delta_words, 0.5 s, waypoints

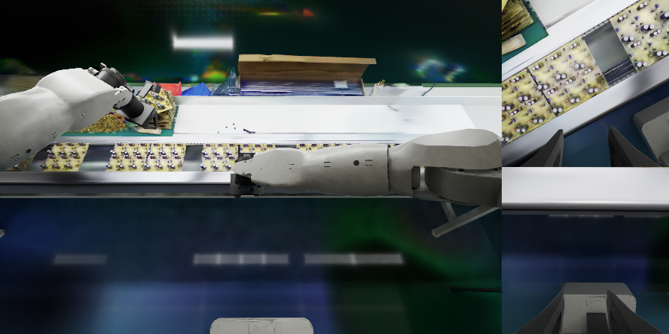R -10 744 380, -1 97 26, 100 1 1, 36. L -330 618 558, 13 96 23, 87 0 -50, 37. Base. Head 0 58. Camera 861, 0 84 54, 100 0 0

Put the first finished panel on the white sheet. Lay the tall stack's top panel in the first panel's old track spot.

R right 0 tipaway 0 open 1 L right 0 tipaway 0 open 1 B524493500
